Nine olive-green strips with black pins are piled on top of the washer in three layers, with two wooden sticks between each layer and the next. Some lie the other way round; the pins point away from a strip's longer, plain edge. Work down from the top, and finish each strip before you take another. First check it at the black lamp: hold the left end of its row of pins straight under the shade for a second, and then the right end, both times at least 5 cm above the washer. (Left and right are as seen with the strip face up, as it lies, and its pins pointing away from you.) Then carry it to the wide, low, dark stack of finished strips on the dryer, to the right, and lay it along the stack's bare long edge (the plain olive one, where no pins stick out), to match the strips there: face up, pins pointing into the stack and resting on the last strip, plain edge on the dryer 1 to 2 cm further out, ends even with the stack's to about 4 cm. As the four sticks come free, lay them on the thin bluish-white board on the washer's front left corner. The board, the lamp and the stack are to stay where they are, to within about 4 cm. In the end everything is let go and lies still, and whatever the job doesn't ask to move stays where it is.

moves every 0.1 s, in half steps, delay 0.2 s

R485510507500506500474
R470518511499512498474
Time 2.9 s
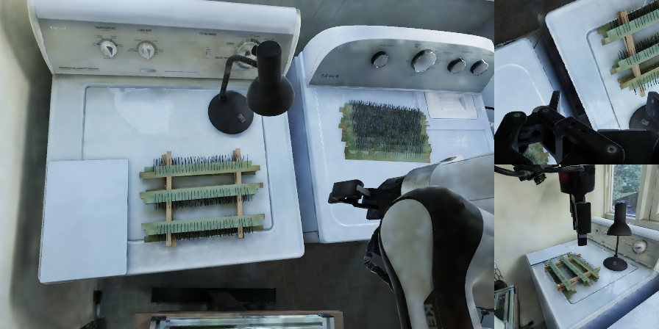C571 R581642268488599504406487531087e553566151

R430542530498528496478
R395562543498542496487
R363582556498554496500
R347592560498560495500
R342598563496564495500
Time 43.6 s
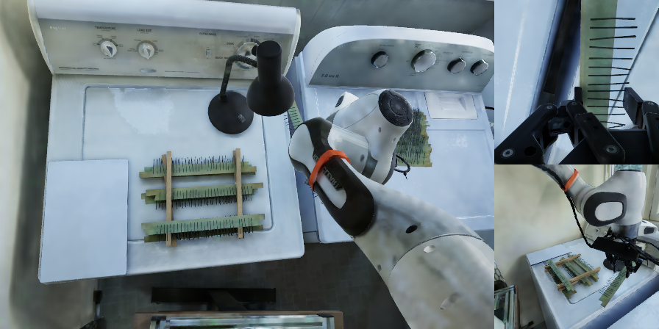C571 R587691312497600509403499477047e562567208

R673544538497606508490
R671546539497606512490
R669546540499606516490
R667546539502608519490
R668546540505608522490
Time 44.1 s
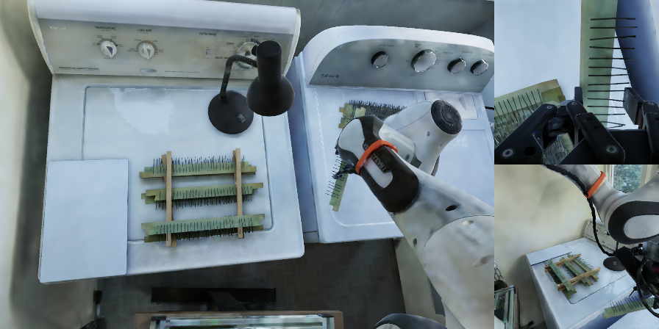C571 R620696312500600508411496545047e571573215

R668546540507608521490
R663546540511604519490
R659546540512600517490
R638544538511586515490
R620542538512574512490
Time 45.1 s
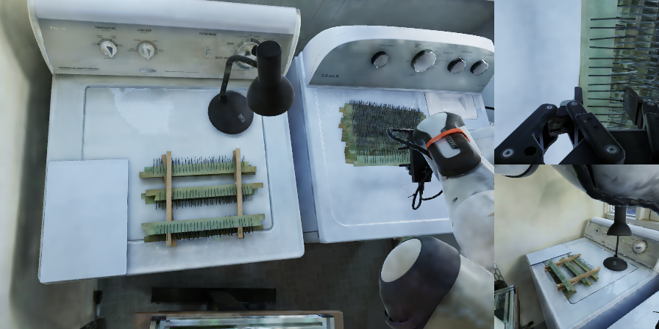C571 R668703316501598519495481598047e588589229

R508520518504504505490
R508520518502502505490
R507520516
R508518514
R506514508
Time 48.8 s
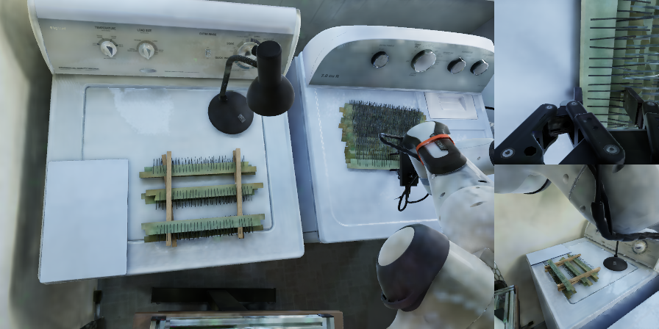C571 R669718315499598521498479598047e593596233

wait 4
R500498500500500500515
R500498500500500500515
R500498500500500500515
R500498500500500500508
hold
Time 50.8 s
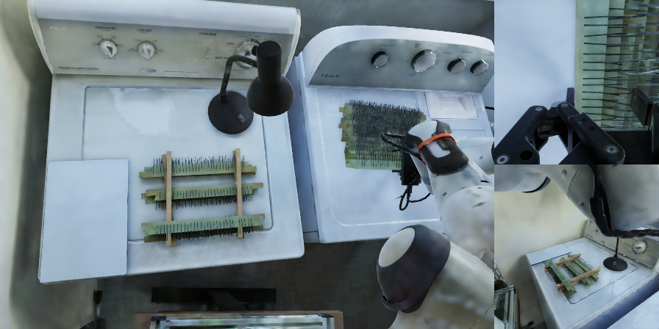C571 R670713317500598522498478598061e591593231

R385406440489426500500
R355440423488408497500
R339466415488400497500
R335486412487394495500
R336494410489392494500
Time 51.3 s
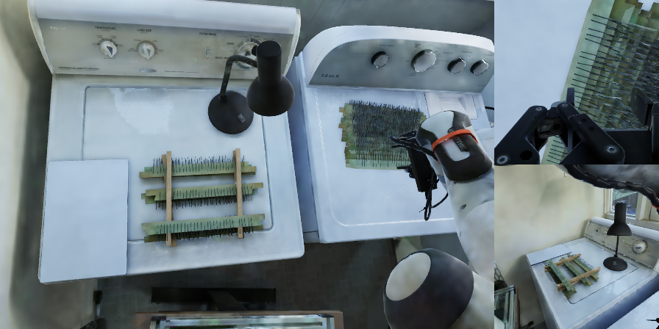C571 R652697312492598518458480589061e583581222

R340494410490392492500
R343492411491392491500
R348488413493392490500
R351486414495392489500
R355486417497392488500
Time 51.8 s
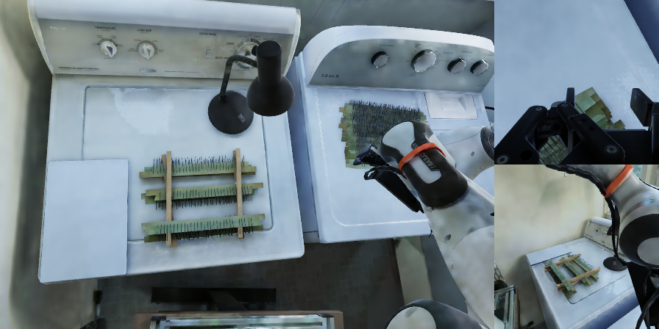C571 R622697300487599507411485544061e573571211

R357488418499392487500
R359488421501392487500
R362488424502392486500
R365488425504392485500
R368486428507392486500
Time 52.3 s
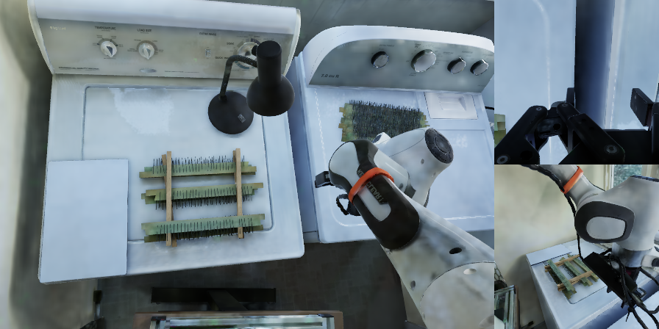C571 R595696289489599498402488485061e563565200

R369486430509392487500
R370486432509392487500
R371486433512392488500
R372486435512392488500
R378486439513396490500
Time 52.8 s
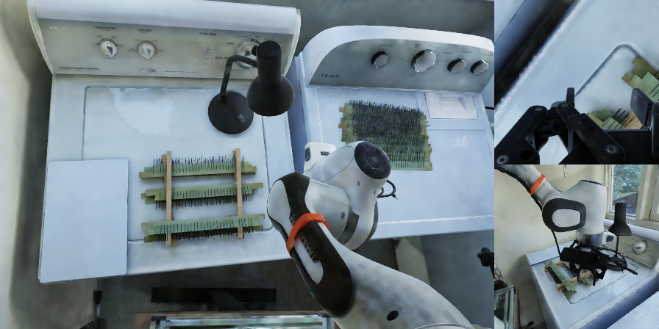C571 R564696276495600496438494422061e553562183

R384486443514402492500
R402486454513416494500
R417486463512428497500
R443488475510446498500
R458490486508460499500
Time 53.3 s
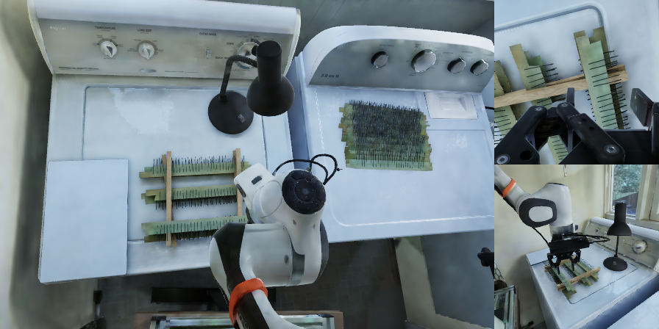C571 R540695265500600499492499400061e550562170

R478492495506474499500
R489492500504486500500
R496494506504492500500
R497494508504494500500
R497494508
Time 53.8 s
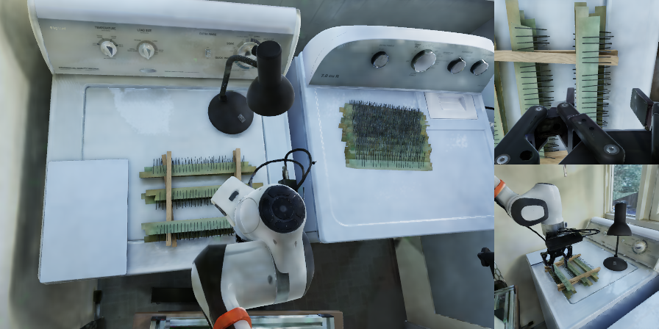C571 R535694263500600501507501400061e550562165

R497494508
R498494505
R499496503
hold
hold
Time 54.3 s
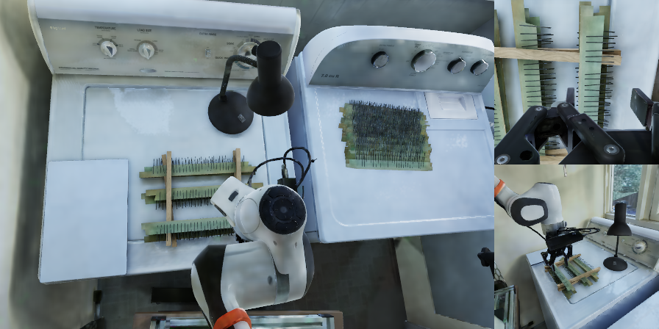C571 R535694264500600503510503400061e550563165

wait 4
R487506499
R471512498
R441528496
R416542494
R407556494497506499500
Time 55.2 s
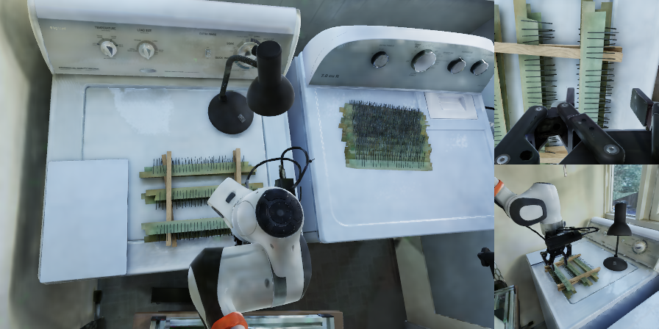C571 R532694263500600504511504401061e550562165

R409566493496506500500
R430572496496506500500
R447576500495506502500
R467570504495506502500
R477564504494506501500
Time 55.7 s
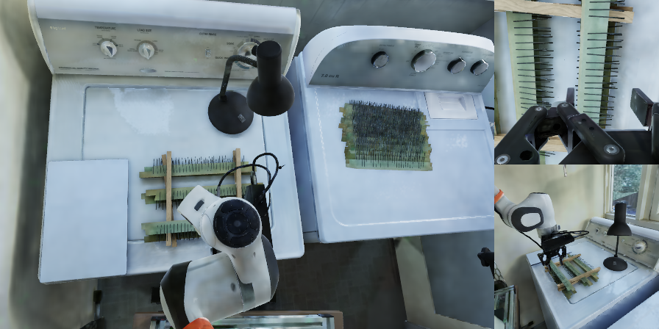C571 R520703261500600505511505401061e547562174

R483550506496506500500
R485538507
R489524509
R492514510
R493510510
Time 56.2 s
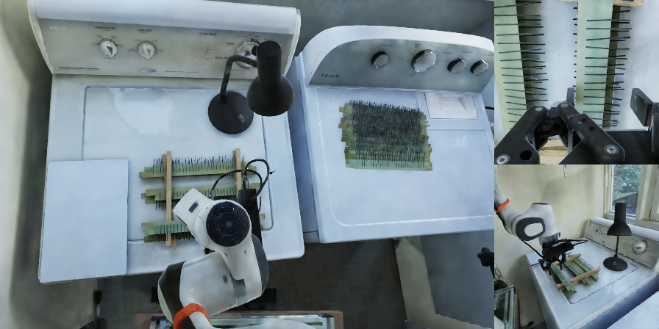C571 R518711261499600504510504401061e546562184

R494508511
R493508510
R496506506
R497506503497502499460
R500502500500500500460
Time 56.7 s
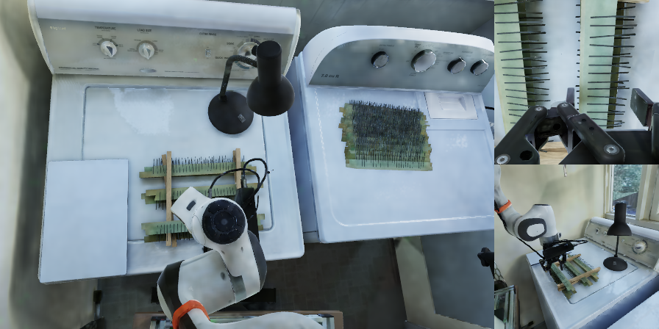C571 R517712262500600503509503400061e546562186

R502500499500500500460
R501498497500500500460
R502498499500500500460
R502498499500500500460
hold
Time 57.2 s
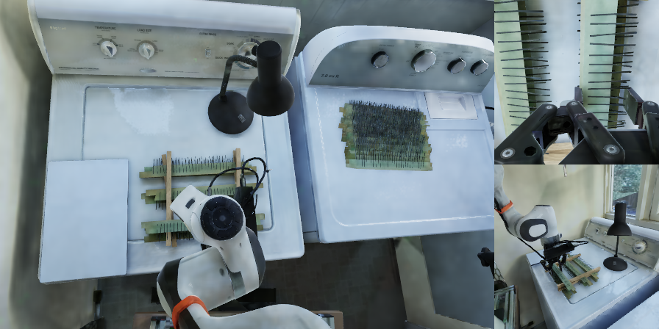C571 R516713262500600503508503400047e546562187

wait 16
R501480497
R500464496
R504422514501492497490
R503386531500484496490
R512380580502464490490
R518390622503446483490
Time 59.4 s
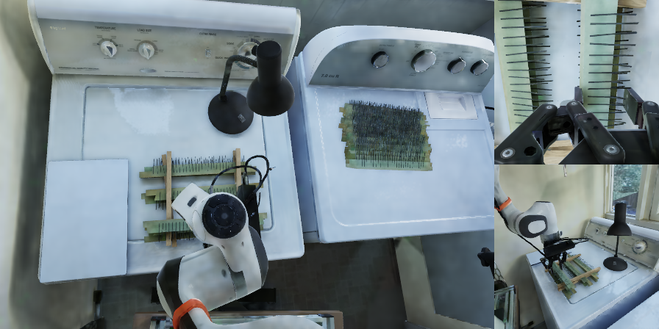C571 R518705264502600502510502401047e546562183

R529426656503432479490
R538460676502426475490
R536490681502426475490
R532510681501428478490
R522520659501438482490
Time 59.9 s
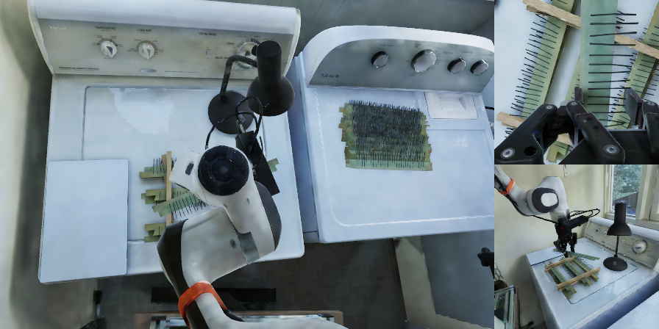C571 R525686288513598512547504412047e548562183

R514524643502446486490
R504524610504458489490
R498524587504468494490
R491522557504478498490
R487520539503486501490
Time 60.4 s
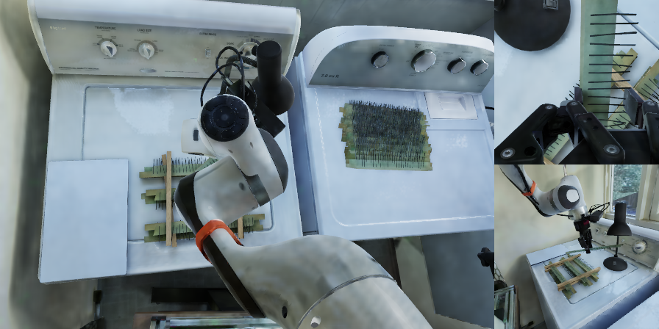C571 R530686309519597518571499430047e548564198

R488518527503490501490
R488518523501492502490
R488518521501494502490
R489518520501494502490
R490518518
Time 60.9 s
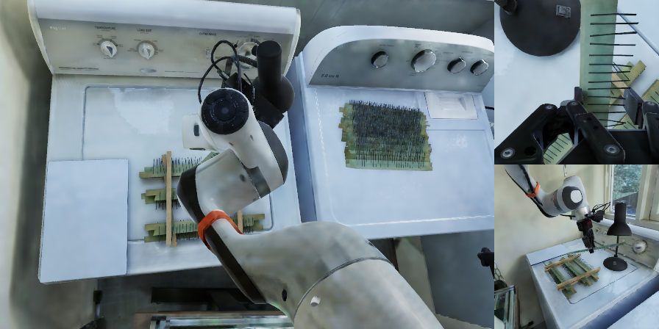C571 R530687312518596519574499433047e549565202

R493514514
R497508508
R500500504
hold
R501494497
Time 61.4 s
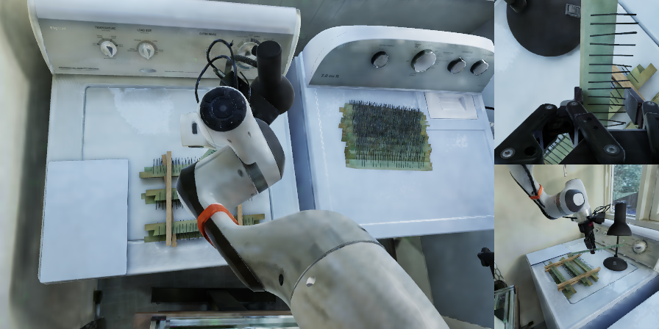C571 R529689314517597520576500435047e549566205

R501496497
R502498495
R502498495
R502498495
R502498495
R502498495
R502498495
R502498495
R502498495
R502498495
R502498495
R502498495
R500500496
hold
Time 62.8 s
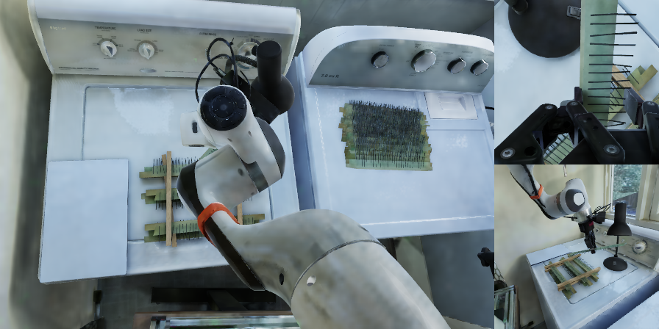C571 R529689315517597520576500435047e549566205

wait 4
R502498486501508497490
R505496472503516497490
R517490435506538493490
R523484402507556490490
R539478379504578494490
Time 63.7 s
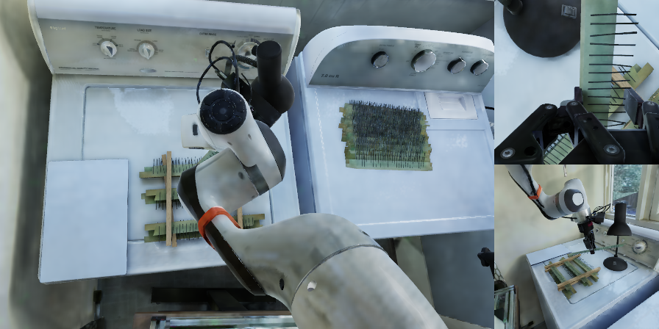C571 R530689312519596519572500430047e549565201

R554476368502592499490
R576480391499602512490
R587486416496608524490
R598496464499610536490
R599504501500610544490
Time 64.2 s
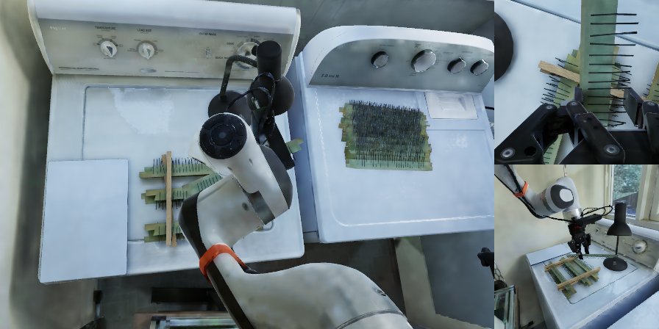C571 R541686292526596506525499403047e549562190

R592512542505608546490
R582516575512608545490
R562518608515600537490
R550524625514594531490
R534526623510580522490
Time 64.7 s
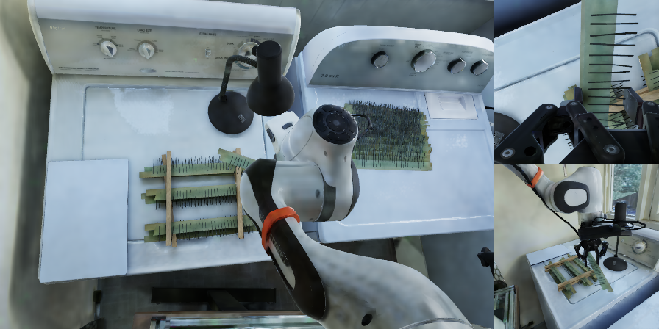C571 R562686295501600502459502409047e554562191

R522526617507570516490
R513524595506552513490
R507520578504540509490
R503514556503526507490
R500510539502518505490
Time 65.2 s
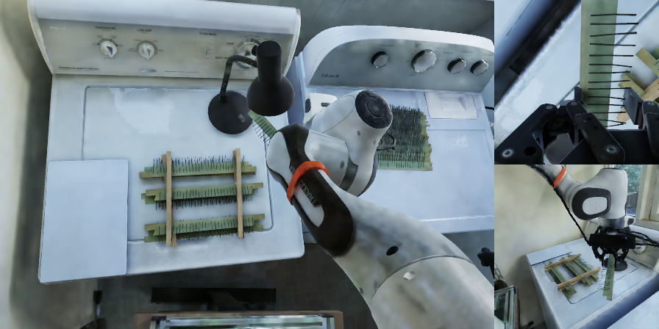C571 R567689310494599509427501432047e557565201

R498508529502512505490
R496508526502508504490
R498508525502508504490
R497508523502506504490
R497508521500506504490
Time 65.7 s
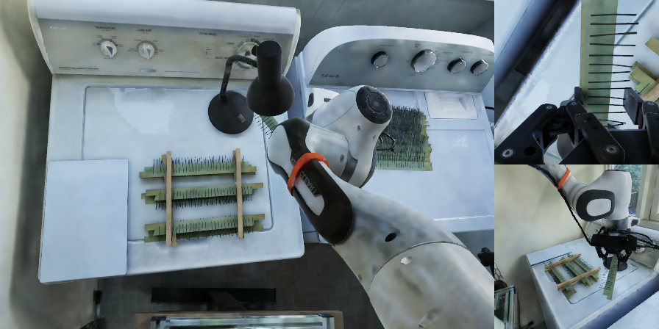C571 R568689313493599510423501436047e557566205

R498508514
R498506510
R500502504
hold
R498496496
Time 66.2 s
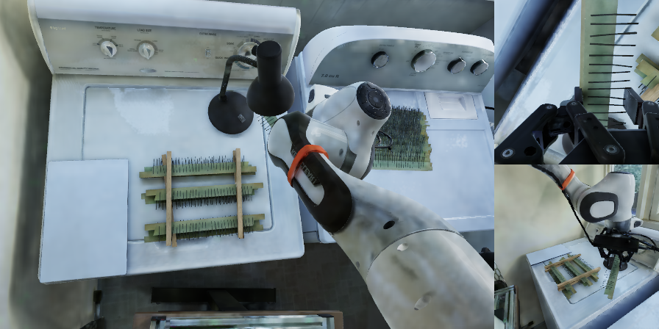C571 R568691316492599510422500438047e557567207

R500496496
R499496494
R499496494
R499496494
R499496494
R499496494
R499496494
R499496494
R499498494
R499498494
R499500494
R500500496
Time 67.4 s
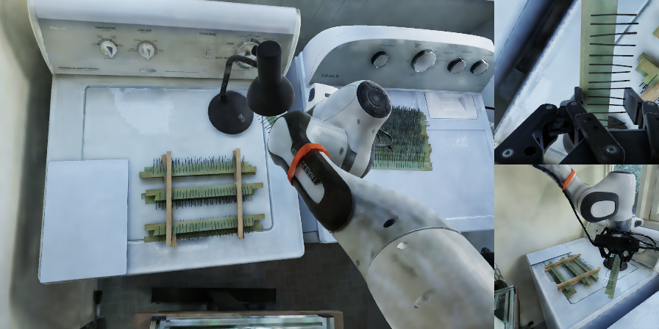C571 R568690316492599510422500438047e557567207

R500502496
hold
hold
hold
hold
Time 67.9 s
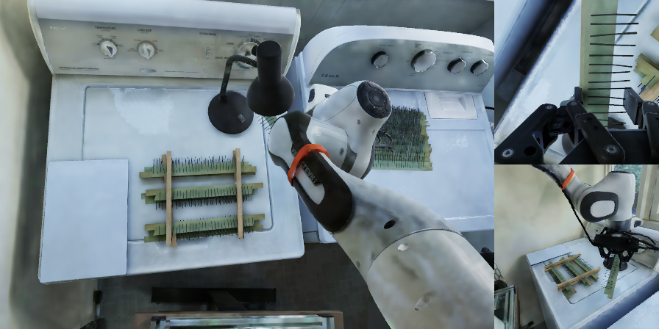C571 R567690315492599509422499438047e557567207

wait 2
R516502501501510497490
R534506502499520498490
R578512502497546499490
R614518503495568498490
R647526506494586501490
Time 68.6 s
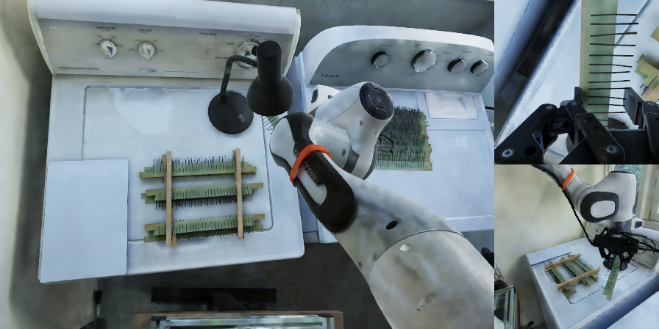C571 R571690315492599510416499445047e558567207

R664534509492598501490
R673538518491602504490
R672542525492606506490
R669544529493606510490
R669544529495606513490
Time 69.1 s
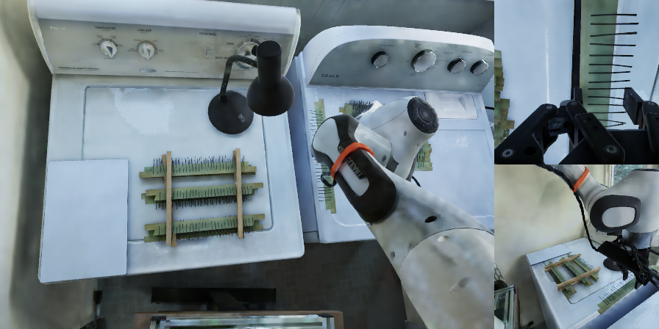C571 R601693311495599510400495504047e564569211

R669544529496606515490
R671542528498608514490
R673544529498608514490
R672544530499608513490
R667546530501604513490
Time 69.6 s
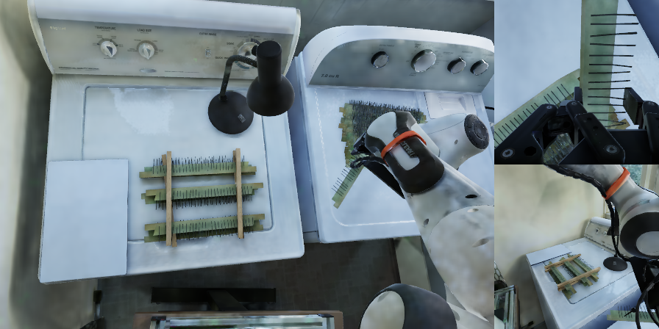C571 R633698311494599514428486568047e573576220

R663546529503600512490
R642542528502586510490
R624540527501574508490
R591534527501554506490
R567530527500538504490
